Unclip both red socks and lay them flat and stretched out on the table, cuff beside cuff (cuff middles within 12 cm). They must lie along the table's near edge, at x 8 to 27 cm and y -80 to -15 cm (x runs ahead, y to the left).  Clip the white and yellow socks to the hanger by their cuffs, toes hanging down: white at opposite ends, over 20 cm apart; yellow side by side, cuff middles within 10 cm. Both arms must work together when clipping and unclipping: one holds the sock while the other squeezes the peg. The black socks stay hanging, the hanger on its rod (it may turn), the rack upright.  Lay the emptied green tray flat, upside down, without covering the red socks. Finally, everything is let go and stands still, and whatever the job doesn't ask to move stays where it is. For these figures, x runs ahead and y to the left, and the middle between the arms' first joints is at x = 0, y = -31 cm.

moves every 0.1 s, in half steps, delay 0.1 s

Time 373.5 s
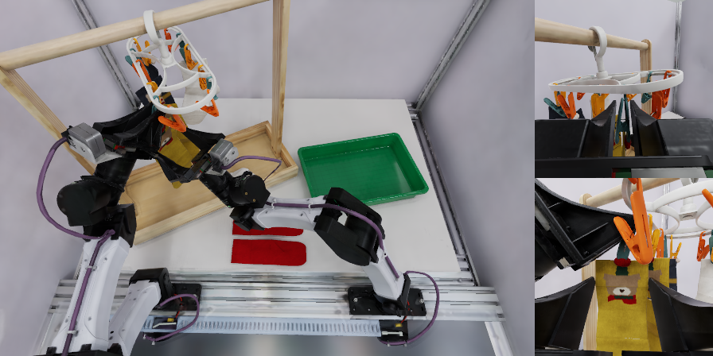C559 R443616351438431538553499585073 L444598354546443568585506448016

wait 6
R500496500
R500492500
R500490500
R500488500
R500484500
R500482500
R500482500
R500482500
R500478500 L499496498
R499476498 L499494498
R500472497 L497490497
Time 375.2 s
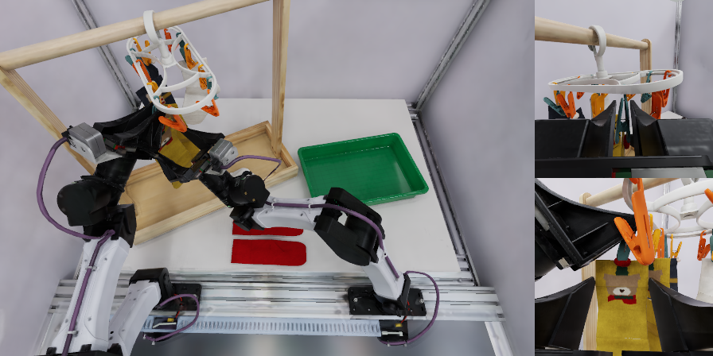C559 R443616351438432538553499585073 L444598354546443568585505448016

R500472494 L497488497
R500470494 L496484495
R502466493 L498480494
R503466492 L496478493
R503470492 L498476491
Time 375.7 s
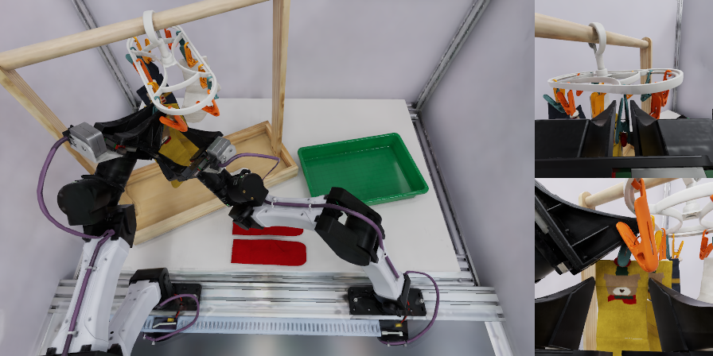C559 R442616352437432538553499585073 L444599355546444569585505448016

R503470492 L499476490
R505470490 L499476490
R505470490 L499474490
R505474493 L499474490
R506476495 L499474490
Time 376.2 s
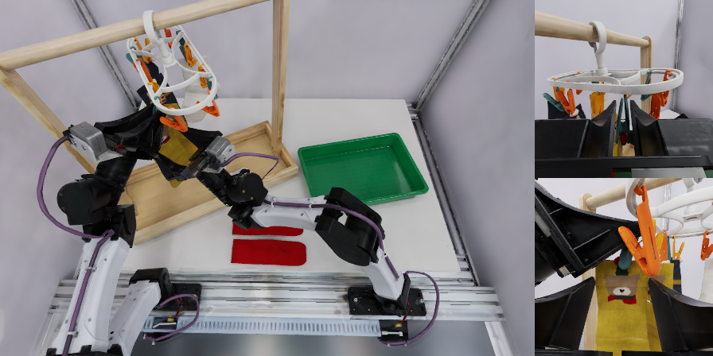C559 R442615351437432538553499585073 L444599355546445570585504447016

R506480495 L501478492
R506486498 L499484493
R504494502 L497490497
L497494500
L496496501
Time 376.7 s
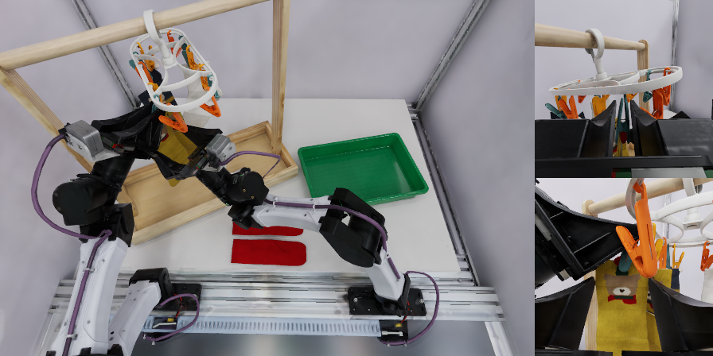C559 R442612350438431538553499585073 L445597354548444568584506446016

L496496501
L496496501
L497496500
L497496500
L497494500
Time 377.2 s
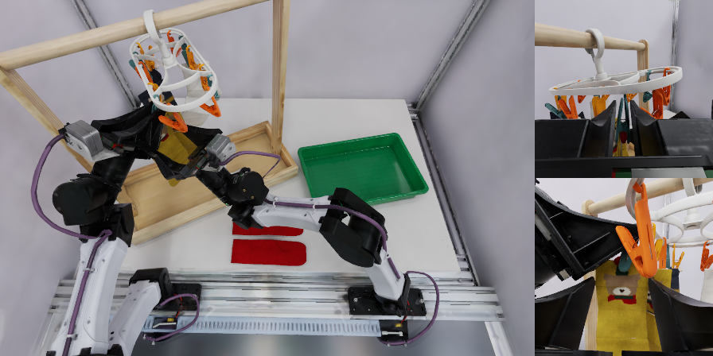C559 R442612350438431538553499585073 L445597354548444568584506446016

L497496500
L497496500
L497496500
L497498500
L498498501
hold
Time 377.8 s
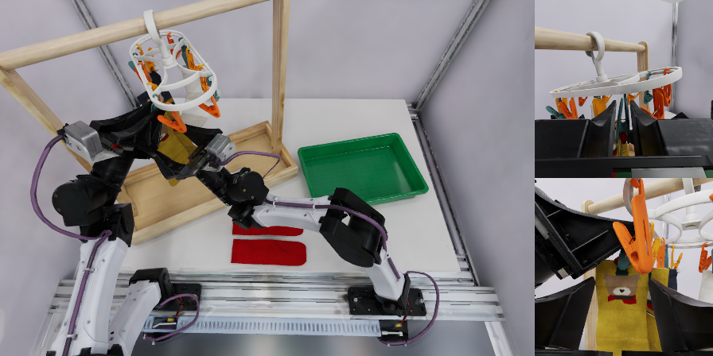C559 R442612350438431538553499585073 L445596353547443567584506446016

L498502504
hold
hold
hold
hold
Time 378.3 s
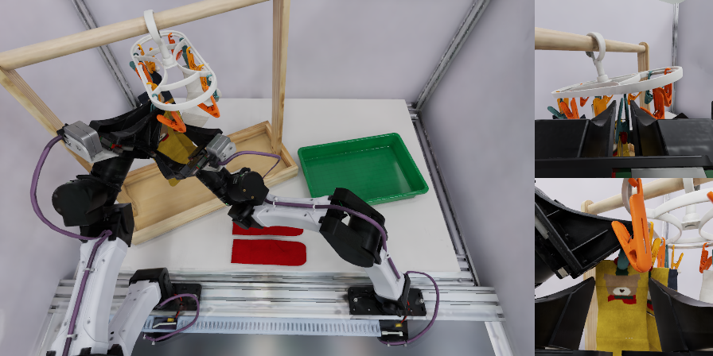C559 R442612351438431538553499585073 L445596353547443567584506447016

hold
hold
hold
hold
hold
L498502501500500500514
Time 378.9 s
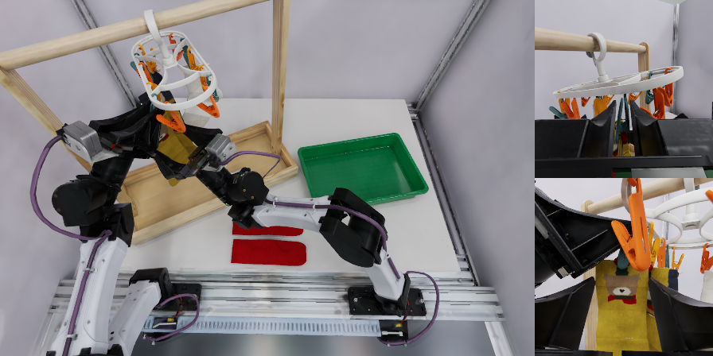C559 R442612351438431538553499585073 L444596353547443567584506447016

hold
L498502501500502500505
R497504500 L502502499498502501494
R496506501
R496506501 L500500500500502503504
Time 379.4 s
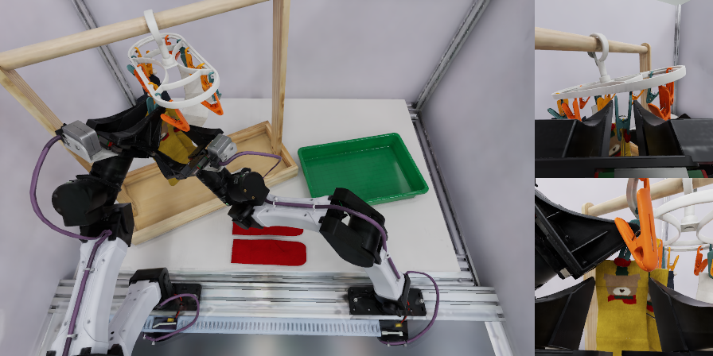C559 R443611350439431538553499585073 L444596353546442568585505448024

R496506501 L498502501500502503510
R497506500 L498502501498502501509
R496506501 L500500500500504500510
R496506501 L502500499501504502507
R496506501 L502498499501504502505
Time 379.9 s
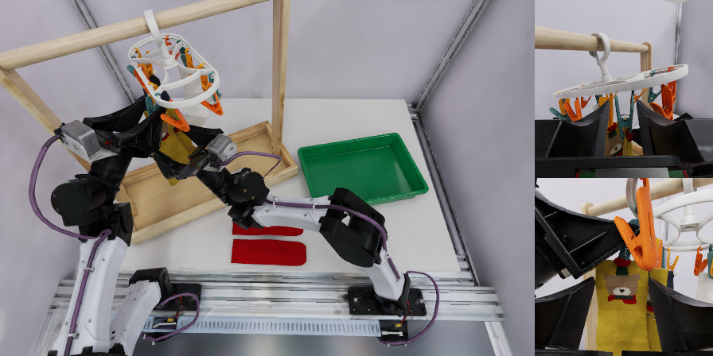C559 R443611350439431538553499585073 L443596354545443568585505448038

R497504500
R498504501 L505498496
R497506503 L503498497
R497504503 L498498491
R497504500 L493500485
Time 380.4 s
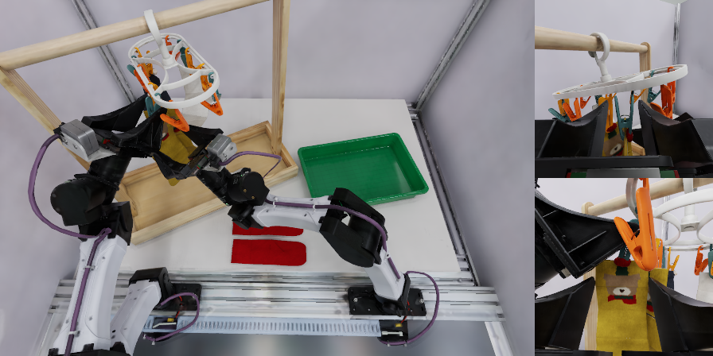C559 R443611350438431538553499585073 L443596354547443567584506447039

R498504501 L489502478
L489506478
L488508471496500498500
L486512472492500497500
L489520481488500495500
